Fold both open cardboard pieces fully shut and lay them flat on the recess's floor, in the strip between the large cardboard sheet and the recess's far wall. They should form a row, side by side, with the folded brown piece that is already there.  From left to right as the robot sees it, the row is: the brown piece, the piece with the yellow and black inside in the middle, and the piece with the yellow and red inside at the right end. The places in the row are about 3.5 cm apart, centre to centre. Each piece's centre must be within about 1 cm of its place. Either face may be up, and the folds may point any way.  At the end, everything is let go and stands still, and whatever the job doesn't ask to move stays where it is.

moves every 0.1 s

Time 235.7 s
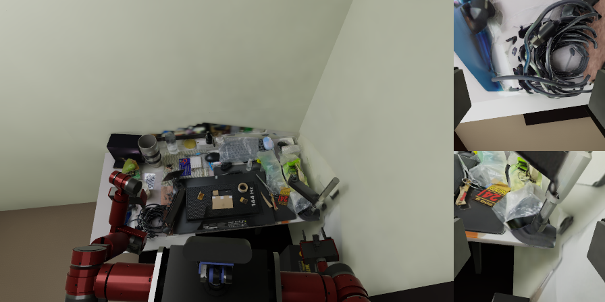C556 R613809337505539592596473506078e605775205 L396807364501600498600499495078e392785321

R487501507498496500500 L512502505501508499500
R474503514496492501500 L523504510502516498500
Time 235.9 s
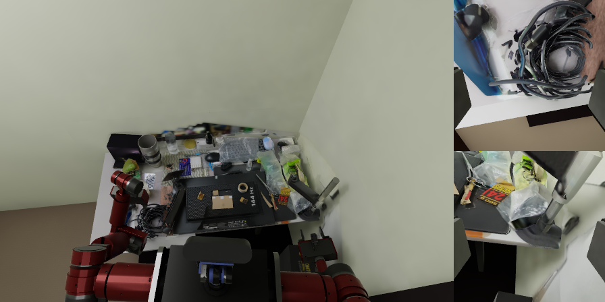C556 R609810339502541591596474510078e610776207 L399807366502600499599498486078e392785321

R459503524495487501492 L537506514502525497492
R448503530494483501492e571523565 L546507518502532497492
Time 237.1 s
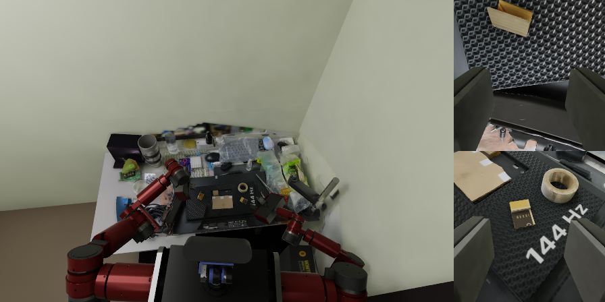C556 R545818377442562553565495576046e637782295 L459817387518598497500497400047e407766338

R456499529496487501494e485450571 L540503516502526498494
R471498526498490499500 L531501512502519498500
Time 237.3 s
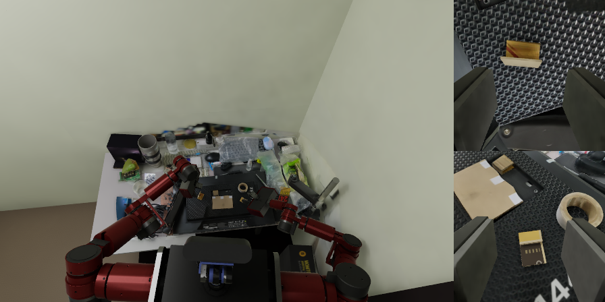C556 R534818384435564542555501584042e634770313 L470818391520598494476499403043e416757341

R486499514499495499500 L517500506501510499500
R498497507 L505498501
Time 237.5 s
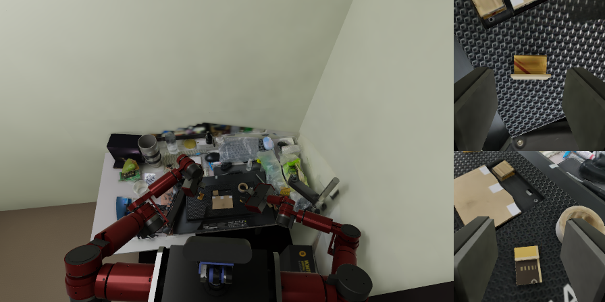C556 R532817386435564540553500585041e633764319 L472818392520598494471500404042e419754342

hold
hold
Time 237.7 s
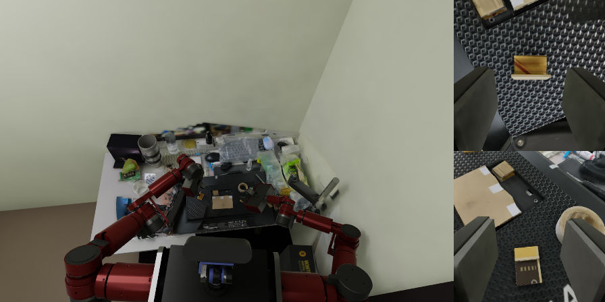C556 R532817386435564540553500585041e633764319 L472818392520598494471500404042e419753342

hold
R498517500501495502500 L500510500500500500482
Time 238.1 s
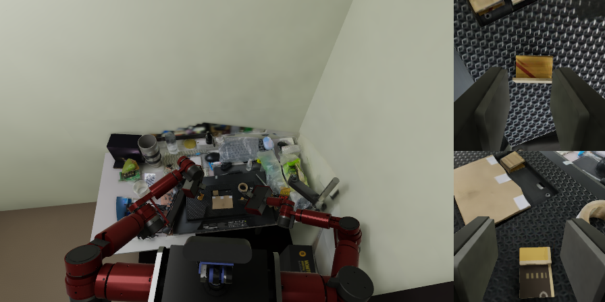C556 R530826386428560535545501589041e631756325 L473823392520598494471500404024e419755341

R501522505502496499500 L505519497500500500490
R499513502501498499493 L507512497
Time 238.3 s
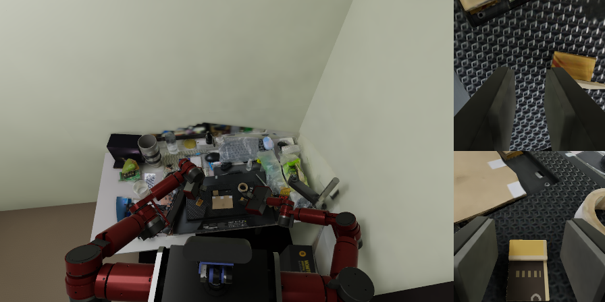C556 R530830387428560534543500590039e628753327 L474826391520598494471500404018e420756340

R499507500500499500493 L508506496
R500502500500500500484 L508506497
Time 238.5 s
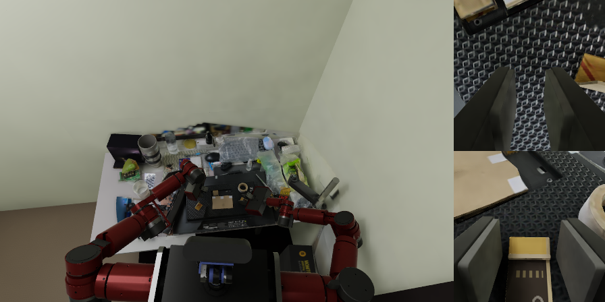C556 R530831387428560534543500591036e627752328 L475827390520598494470500404018e421756340

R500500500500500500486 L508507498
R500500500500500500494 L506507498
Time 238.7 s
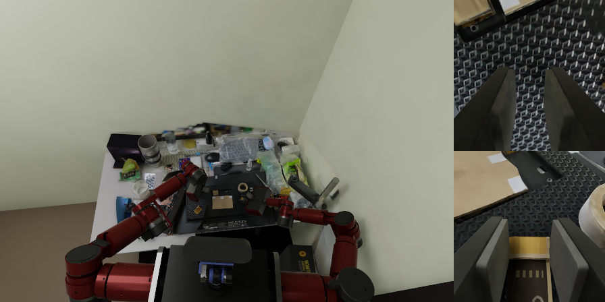C556 R530831387428560534543500590026e627753328 L477829390520598494471500404018e423755340

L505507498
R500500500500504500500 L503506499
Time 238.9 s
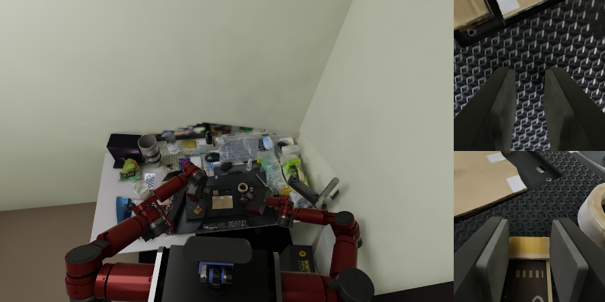C556 R530831387429561535544499590026e627755327 L478830390520598494471500404018e424755339

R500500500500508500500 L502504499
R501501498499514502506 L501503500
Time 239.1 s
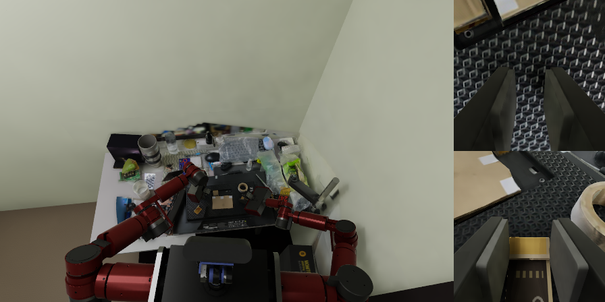C556 R530830388432561541550498586026e629764320 L478831389520598494471500404018e425755339

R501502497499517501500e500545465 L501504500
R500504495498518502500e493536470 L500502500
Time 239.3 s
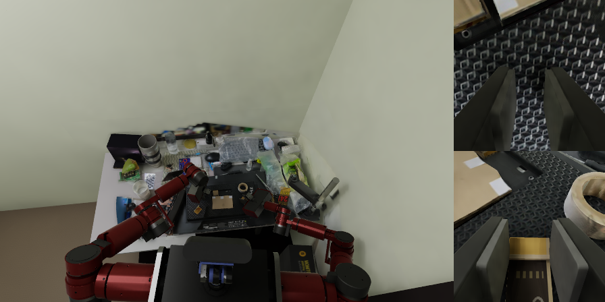C556 R531830388437560550562499579026e628774313 L478832389520598494471500404018e425755339

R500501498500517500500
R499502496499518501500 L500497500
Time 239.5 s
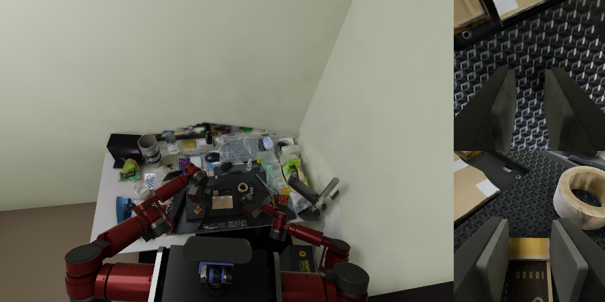C556 R532830388445560558572499570026e625781307 L478831389520598494470500404018e425755339

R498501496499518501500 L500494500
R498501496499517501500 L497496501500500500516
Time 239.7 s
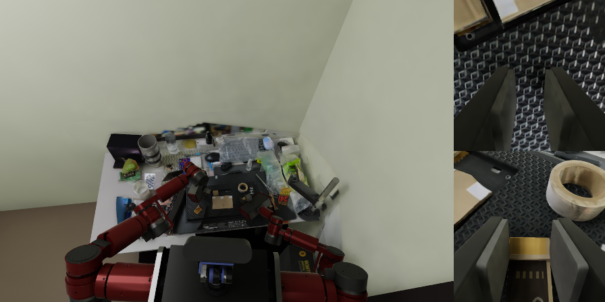C556 R532831388451560563579499562026e621785303 L478830389520598494470500405018e425755339

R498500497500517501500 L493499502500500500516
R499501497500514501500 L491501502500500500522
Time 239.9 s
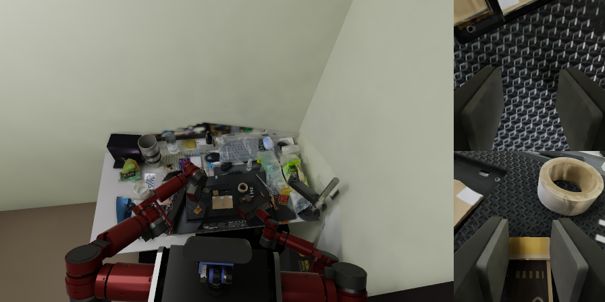C556 R532830388461560570587499549026e614790298 L476830390520598494470500405040e423755340

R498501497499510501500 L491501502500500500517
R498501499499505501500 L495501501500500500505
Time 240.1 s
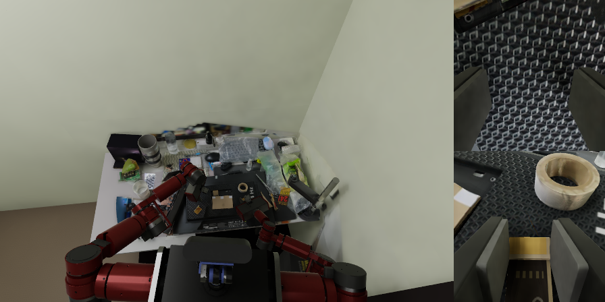C556 R532831387465560572590500544026e611791296 L475830390520598494470500405051e422756340

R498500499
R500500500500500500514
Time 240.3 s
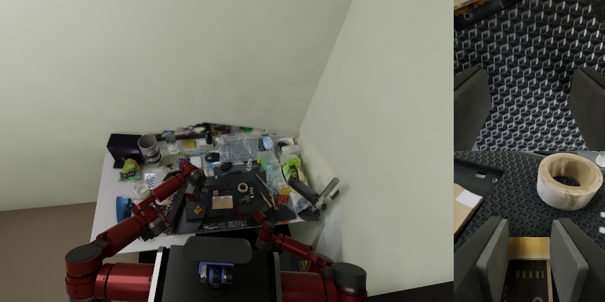C556 R531831387465560572590500543030e611791296 L475830390520598494470500405051e422756340

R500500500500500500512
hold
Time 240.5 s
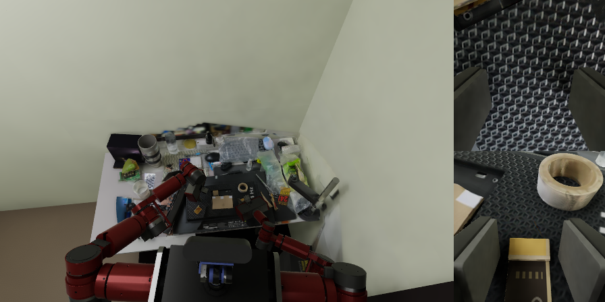C556 R531831387465560572590500543038e611791296 L475830390520598494470500405051e422756340

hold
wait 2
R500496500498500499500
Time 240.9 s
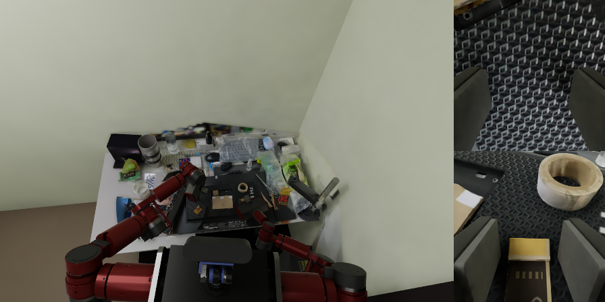C556 R532831387466561571590500543038e611791297 L475830390520598494470500405051e422756340

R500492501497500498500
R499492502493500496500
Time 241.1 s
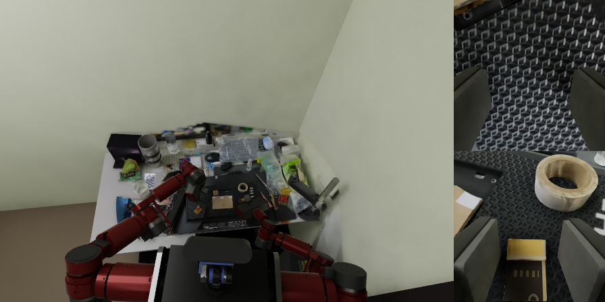C556 R532830387467565569590500543038e610790299 L475830390520598494470500405051e422756340

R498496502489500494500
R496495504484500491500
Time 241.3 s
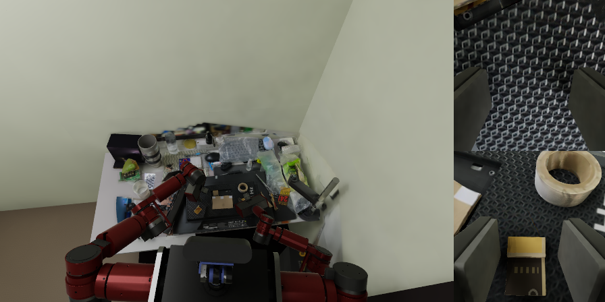C556 R532829387470570564590500543038e609788303 L475830390520598494470500405051e422756340

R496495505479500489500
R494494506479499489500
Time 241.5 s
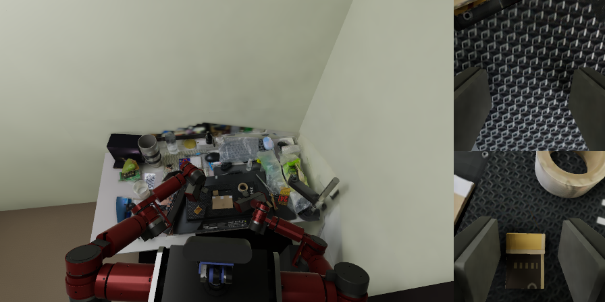C556 R532830387478585547591500542038e601780314 L475830390520598494470500405051e422756340

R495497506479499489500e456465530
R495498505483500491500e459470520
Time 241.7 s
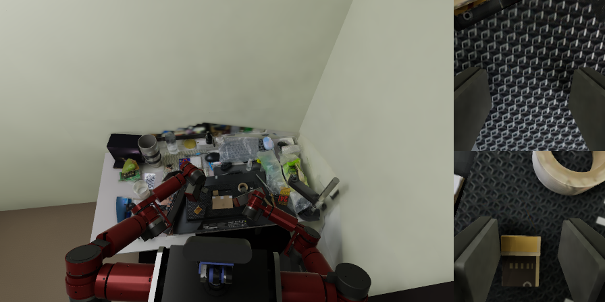C556 R532831388485593533590500543038e593773320 L475830390520598494470500405051e422756340

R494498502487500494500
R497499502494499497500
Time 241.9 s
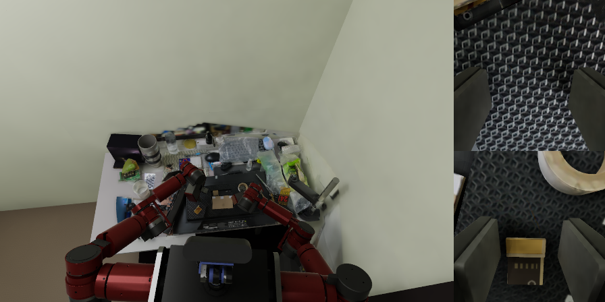C556 R531831388488596526590500543038e588769323 L475830390520598494470500405051e422756340

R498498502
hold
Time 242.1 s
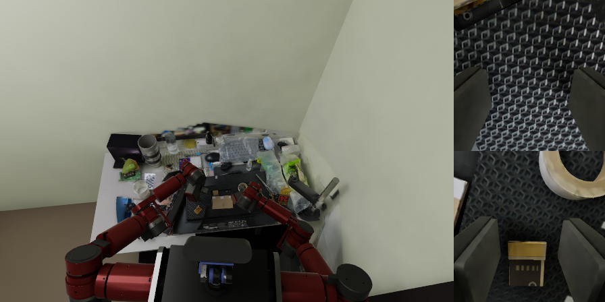C556 R531830389488596525590500543038e587768323 L475830390520598494470500405051e422756340

hold
R499503501 L500488500
R498507501500501500500 L500477500
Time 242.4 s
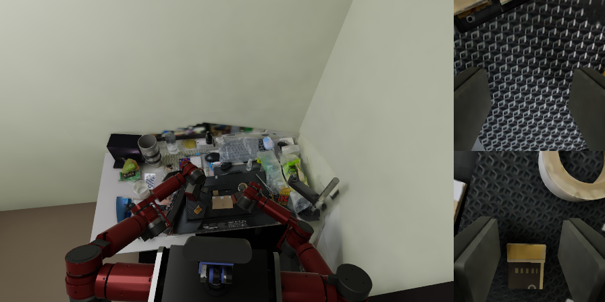C556 R531831389488596525590500543038e586768323 L475827390520598494470500405051e421756340

R498506500 L497481489500506500493
R499504499 L495488476500511500493
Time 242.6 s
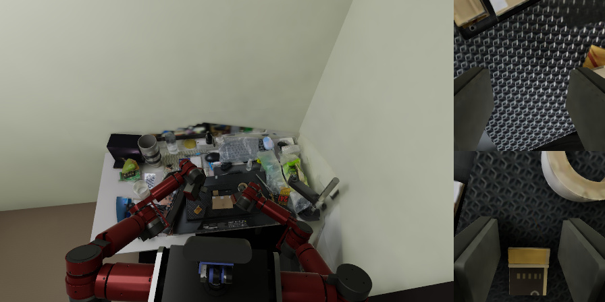C556 R530832389488596525591500542038e586768323 L474823387519598493464500407047e419759339

R500502500500500500483 L492497466500515500488
R500501500500500500483 L491500461500518500490
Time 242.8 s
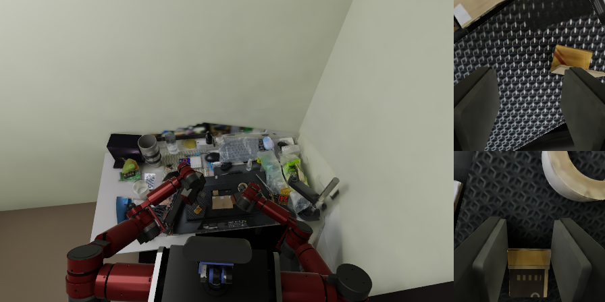C556 R530833389488596525591500542027e586768323 L472822379518598491453500412039e415765337

R500500500500500500494 L493502467500515500491
L495502475500511499493
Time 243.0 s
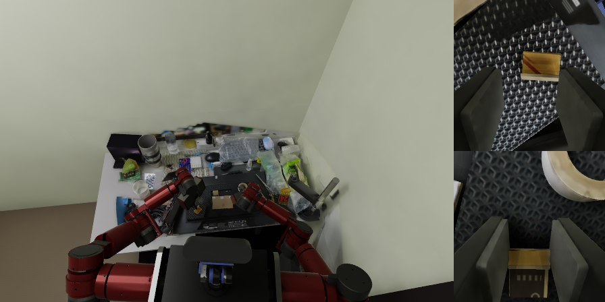C556 R530833389488596525591500542026e586768323 L470822373517598489444500417033e412769336

R500499499507500503500 L497501487500506500500
R501498499513500507500 L498501496
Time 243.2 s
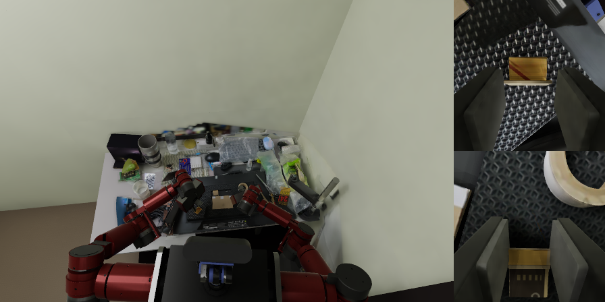C556 R530831389485593533591500542026e590772320 L470823371517598488441500419032e411770335

R504501496519500510506
R504500496524500512500
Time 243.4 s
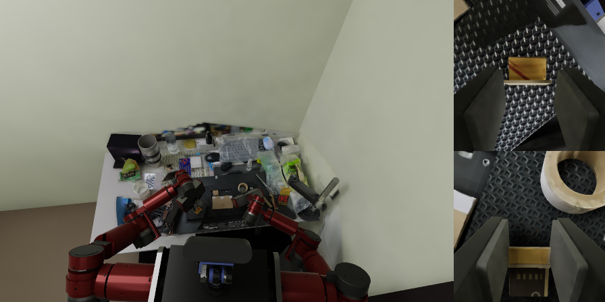C556 R529830390478584549591500542026e598779314 L470822371517598488441500419032e411770335

R505503493524500513500
R506504492523500513500e530536448
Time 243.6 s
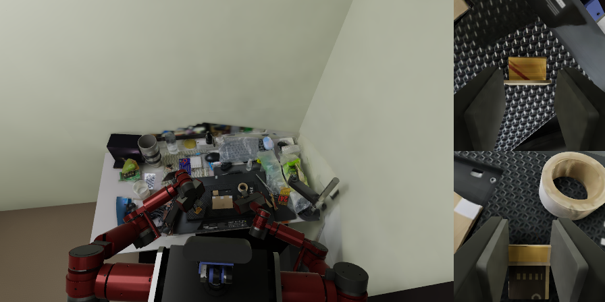C556 R530829389470571564590500543026e605787305 L470822371517598488441500419032e411770335

R506505492523500512500e522532443
R505506491523501512500
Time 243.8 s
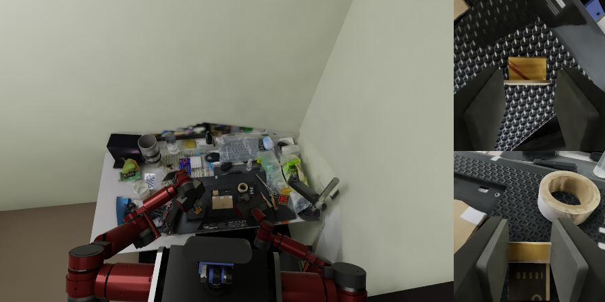C556 R530828389464553576590500543026e609793293 L470822371517598488441500419032e411770335

R505508492519501510500
R504509493515500508500
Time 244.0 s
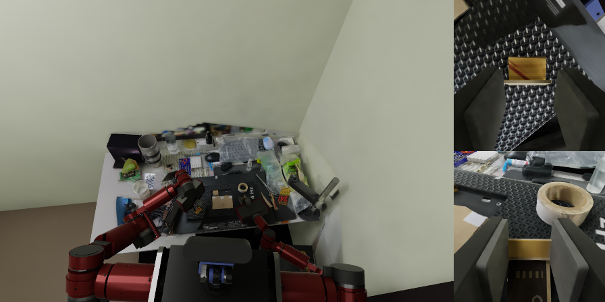C556 R531828388461539583590500543026e609797284 L470822371517598488441500419032e411770335

R503507496507500503514
R503507497500501500513
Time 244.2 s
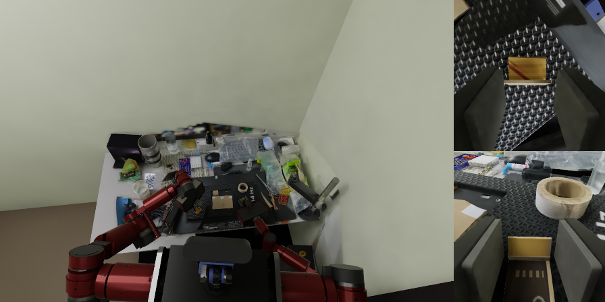C556 R531830387460536585591500542036e608798280 L470822371517598488441500419032e411770335

hold
hold
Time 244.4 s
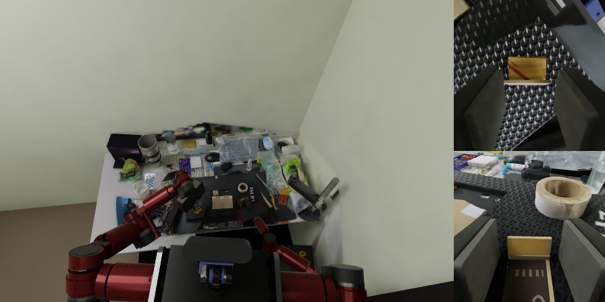C556 R531830387461536585591500542039e607798280 L470822371517598488441500419032e411770335

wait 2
R500496499498500499500
R501493498496500497500
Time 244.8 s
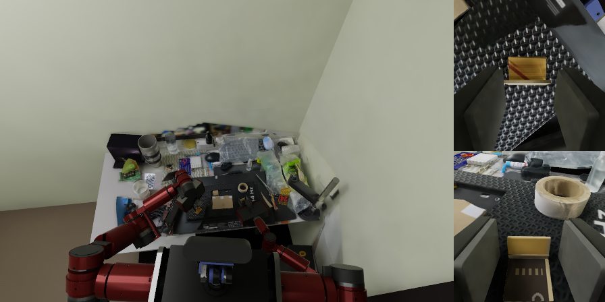C556 R532830386462538584591500542039e608798281 L470822371517598488441500419032e411770335

R499492500488499494500
R498492501481499491500
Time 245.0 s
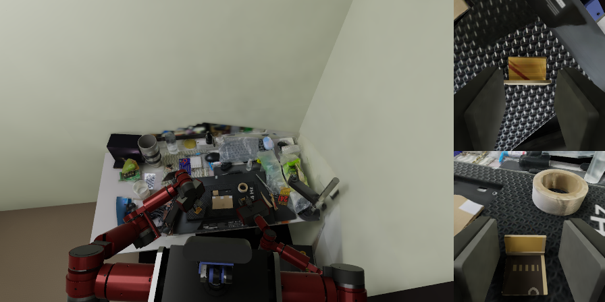C556 R532830386463546581591500541039e609797284 L470822371517598488441500419032e411770335

R496493502476498487500
R495494505473499486500
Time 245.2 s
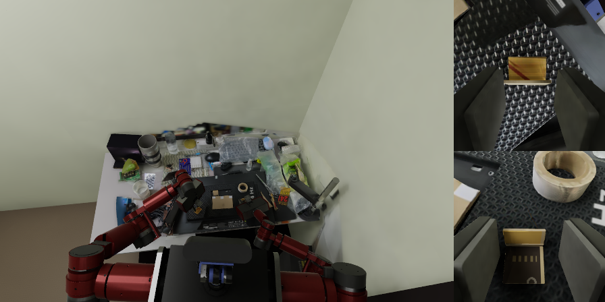C556 R533830386468565569591500541039e609792296 L470822371517598488441500419032e411770335

R493494507472499485500
R493496507471499485500
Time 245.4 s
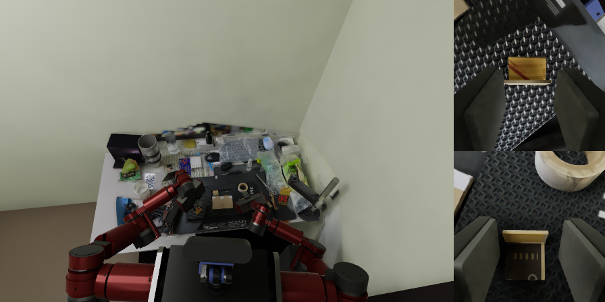C556 R532831386479586547591500542039e600782311 L470822371517598488441500419032e411770335

R494496507476499488500
R494496506480499490500
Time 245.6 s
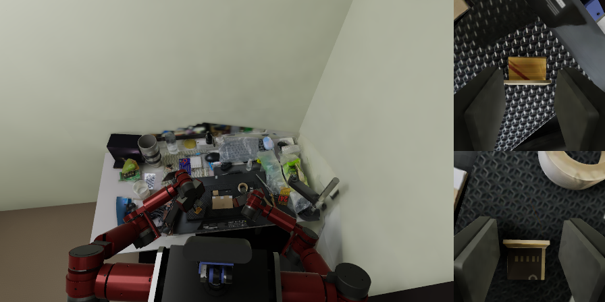C556 R532831387486594530591500542039e591773319 L470822371517598488441500419032e411770335

R496497504490500494500e470477512
R496495503
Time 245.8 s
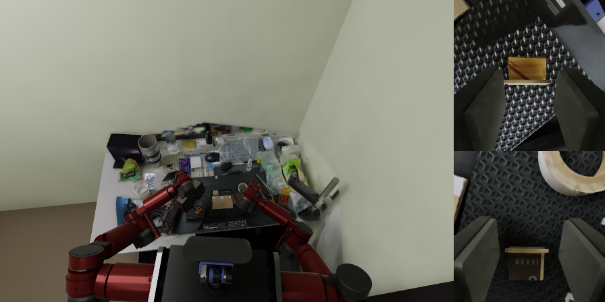C556 R531830388489596525591500542039e586769322 L470822371517598488441500419032e411770335

hold
hold
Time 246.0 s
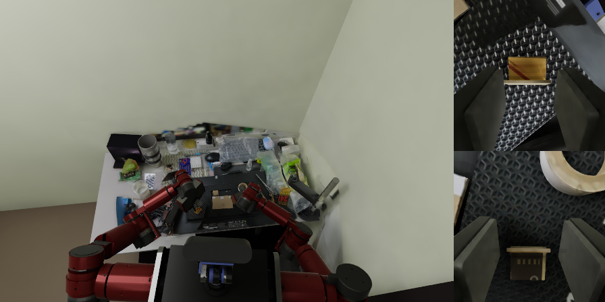C556 R531830388489596525591500542039e586769322 L470822371517598488441500419032e411770335

hold
R499500501 L501504501500500500487
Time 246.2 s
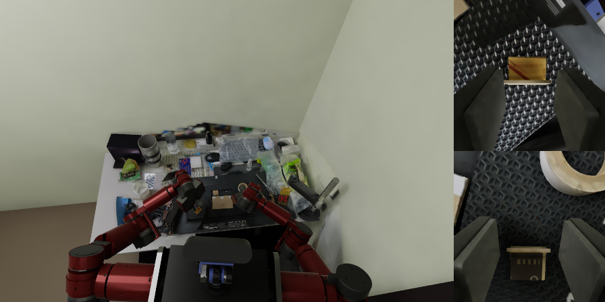C556 R531830388489596525591500542039e585769322 L470823371517598488441500419028e411770335

R498500502500498500500 L501508502500500500487
R498500501500498500494 L502509499500501500492
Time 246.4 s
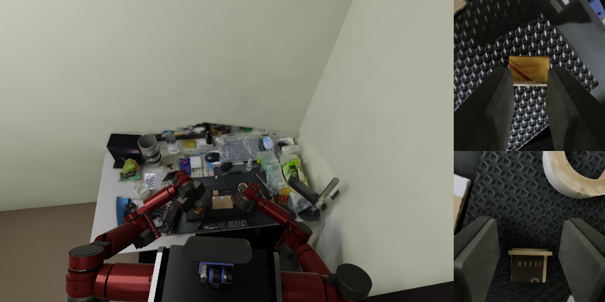C556 R530830388488596525590500543037e585769322 L470825371517598488441500419020e411771335

R499500501500500500494 L504509497
R500500501500500500486 L506507496
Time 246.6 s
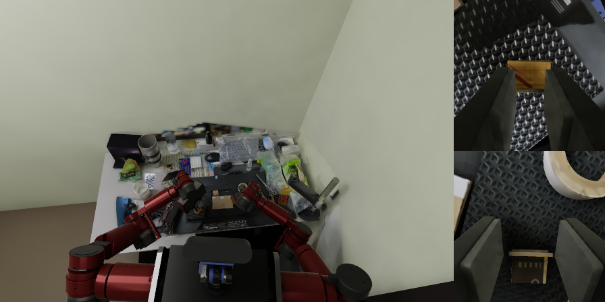C556 R530830388488596525590500543031e585769322 L471826370517598488441500419018e411771334

R500500500500500500487 L508505495
R500500500500500500494 L508505495
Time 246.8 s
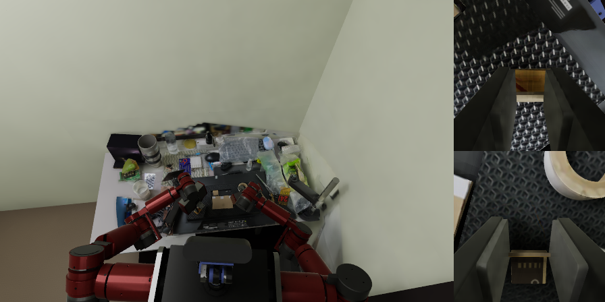C556 R530830388488596525590500544026e585769322 L472827369517598488441500419018e412772333

L507506495
R501499499506500504500 L505507496
